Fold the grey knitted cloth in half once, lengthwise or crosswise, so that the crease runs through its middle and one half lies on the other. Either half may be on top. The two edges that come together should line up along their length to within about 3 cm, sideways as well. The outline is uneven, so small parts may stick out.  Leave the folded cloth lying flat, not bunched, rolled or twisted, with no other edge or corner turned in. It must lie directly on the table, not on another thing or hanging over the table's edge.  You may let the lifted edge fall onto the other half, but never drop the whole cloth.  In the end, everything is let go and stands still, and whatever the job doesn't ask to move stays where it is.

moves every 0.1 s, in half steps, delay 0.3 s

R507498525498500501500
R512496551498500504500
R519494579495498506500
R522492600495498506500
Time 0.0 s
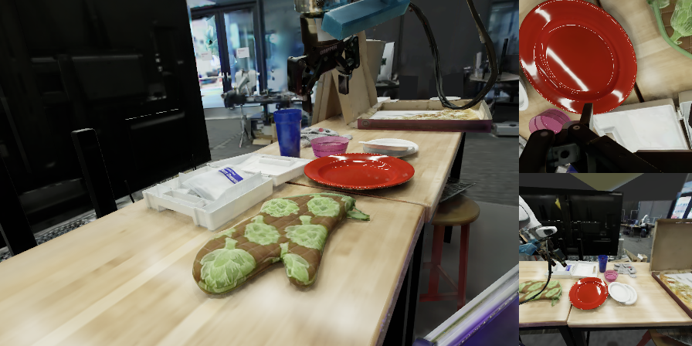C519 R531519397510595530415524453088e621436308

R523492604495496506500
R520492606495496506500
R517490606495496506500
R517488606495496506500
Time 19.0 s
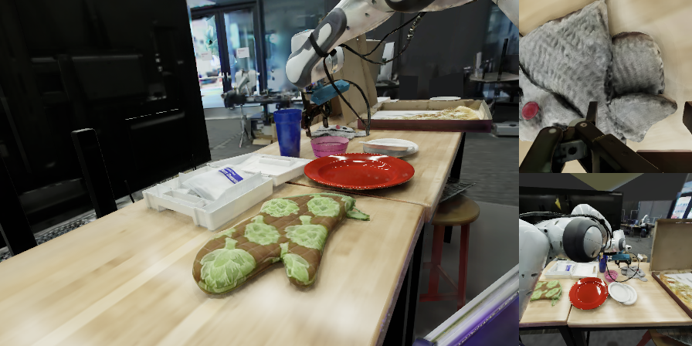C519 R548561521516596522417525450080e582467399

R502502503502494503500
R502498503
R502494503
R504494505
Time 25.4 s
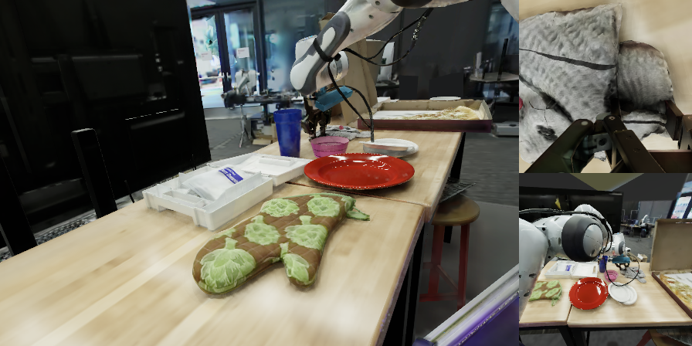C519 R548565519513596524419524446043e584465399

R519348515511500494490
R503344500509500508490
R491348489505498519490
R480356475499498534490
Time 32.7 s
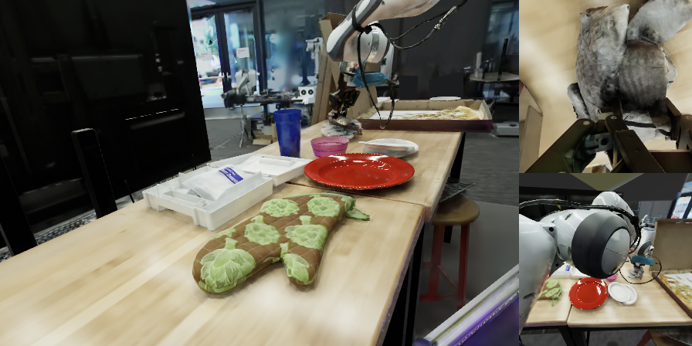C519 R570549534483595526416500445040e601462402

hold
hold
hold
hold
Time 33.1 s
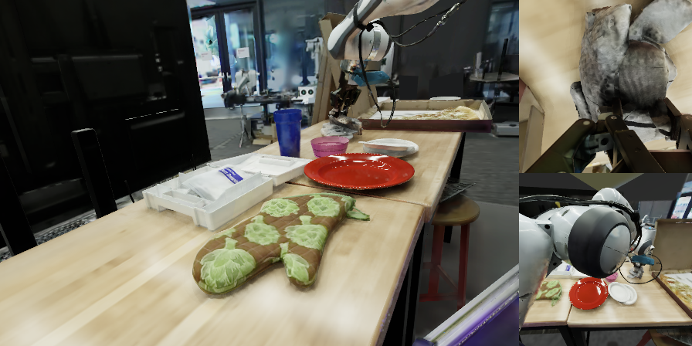C519 R571548533483595526416500445040e602461401

hold
hold
hold
hold
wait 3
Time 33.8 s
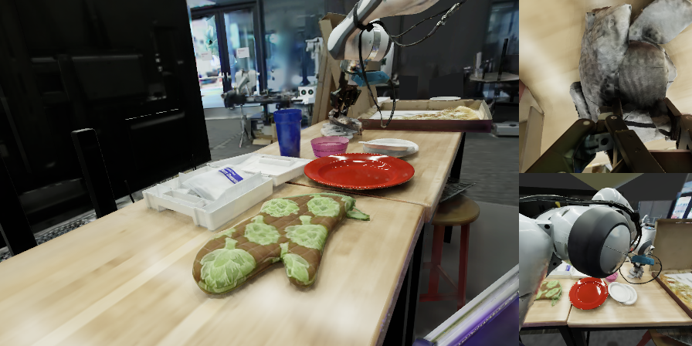C519 R571548533483595526416500445040e602461401

hold
hold
hold
hold
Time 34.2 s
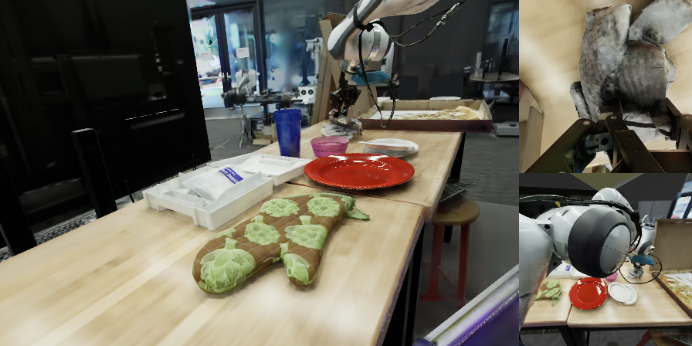C519 R571548533483595526416500445040e602461401

hold
hold
hold
hold
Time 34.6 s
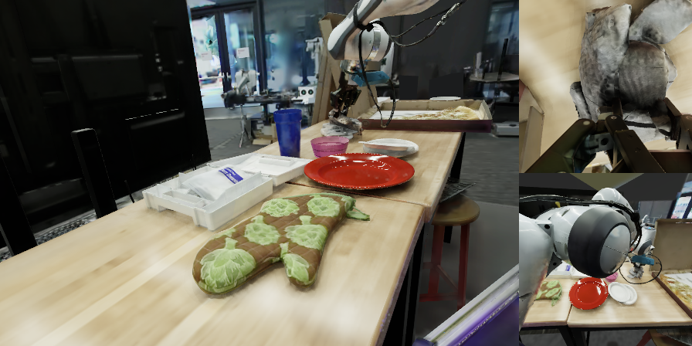C519 R571548533483595526416500445040e602461401

hold
hold
hold
hold
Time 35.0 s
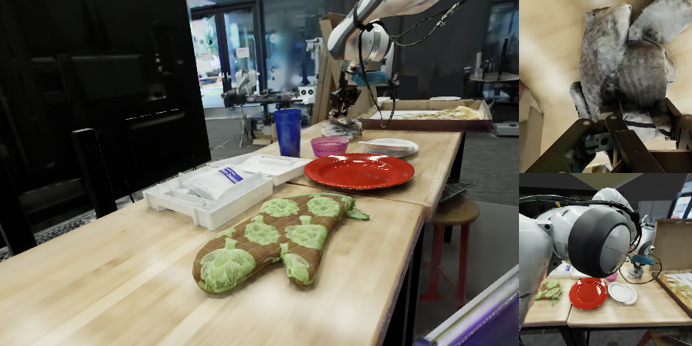C519 R571548533483595526416500445040e602461401

hold
hold
hold
hold
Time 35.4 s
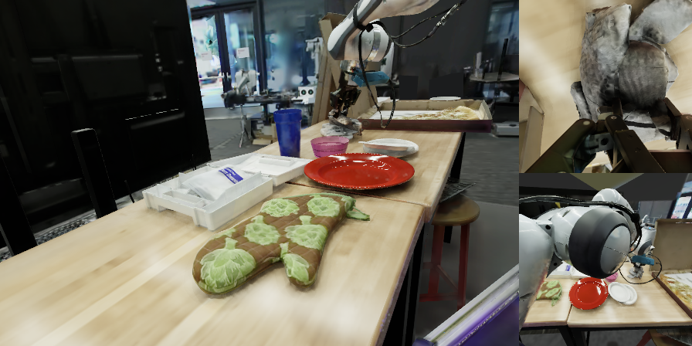C519 R571548533483595526416500445040e602461401

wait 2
R492514493496500498490
R487526490492500496490
R485532487491502495490
R488526491494502495490
R492522493495504494490
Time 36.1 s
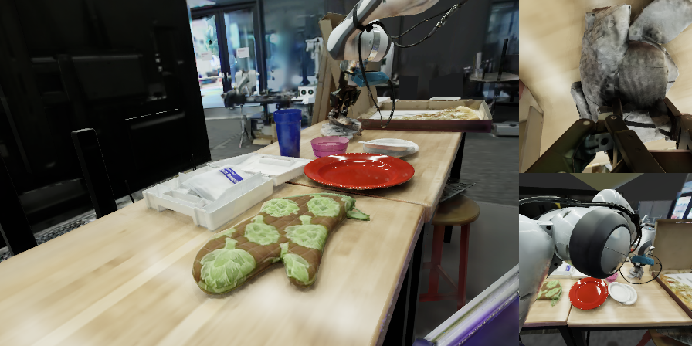C519 R570549533483595525417500445040e601462402

R496518495494504492490
R498516494494504492490
R499516496494504492490
R499518496494504492490
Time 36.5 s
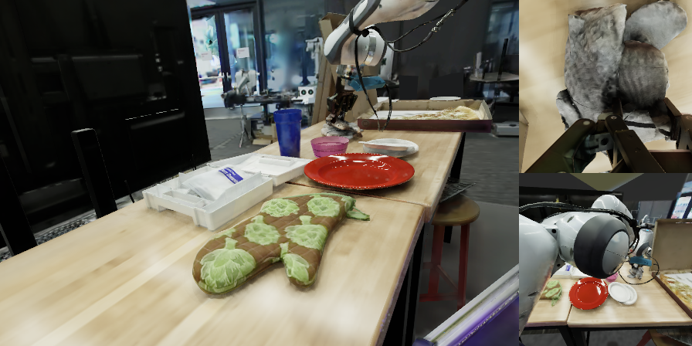C519 R567553532483596522417499444040e600463403

R501518494494506492490
R502514496495506491490
R503510498497506492490
R506506498498504494490
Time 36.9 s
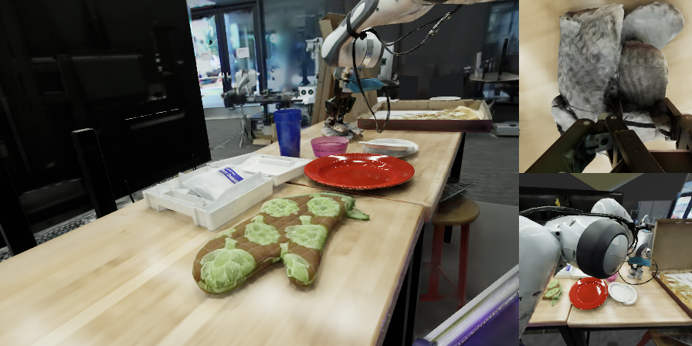C519 R566555531484597519418498443040e599465404

R507504499498504494490
R509504498498504494490
R509504498498504494490
R506504498499504496490
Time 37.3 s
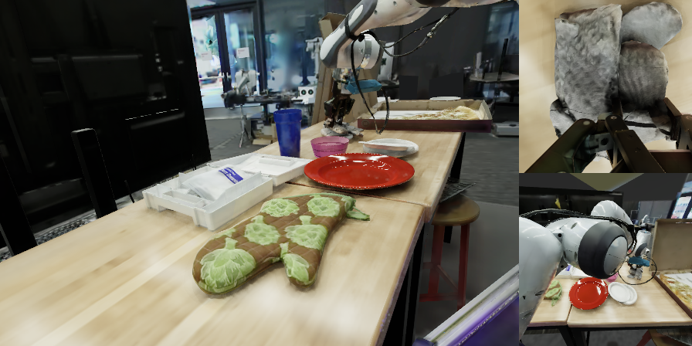C519 R565556530485597518417498444040e599466404

R504502499
hold
hold
hold
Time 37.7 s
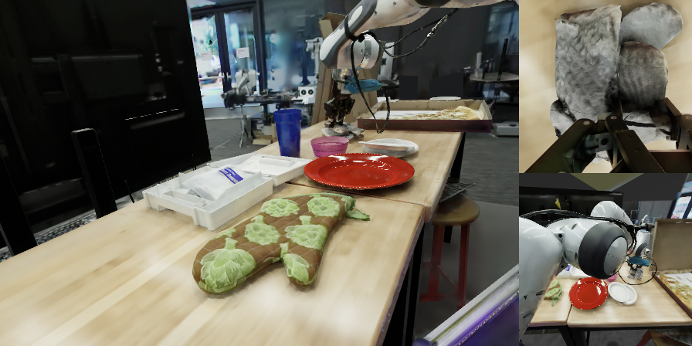C519 R566557530487598518417499445040e598466404

hold
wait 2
R499502498500500500524
R499502498500500500524
R499502498500500500524
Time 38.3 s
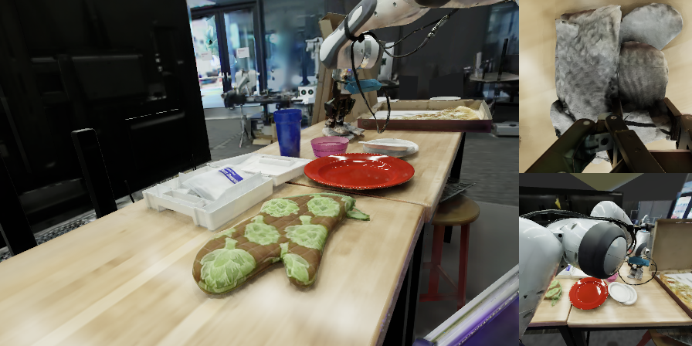C519 R566557530488598518416500446040e598466404

R500500500500500500517
R500498500500500500509
hold
hold
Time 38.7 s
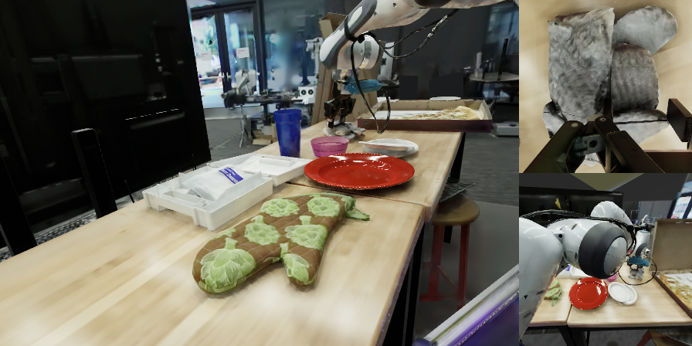C519 R566557530488598517416500446059e598466404

R500496500
hold
hold
hold
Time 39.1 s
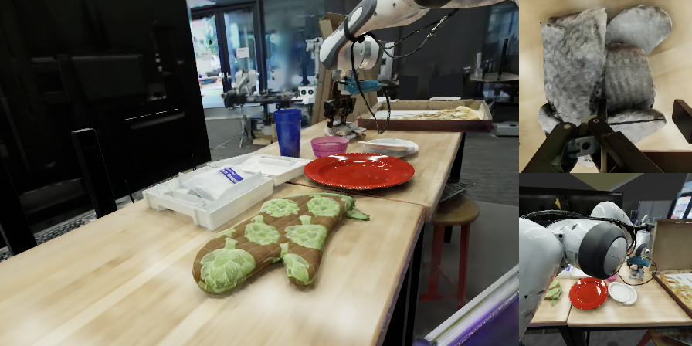C519 R567557530488598517416500446064e598466404

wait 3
R499476498
R499454498
R505420486
R509396473
R519390447
R528394425
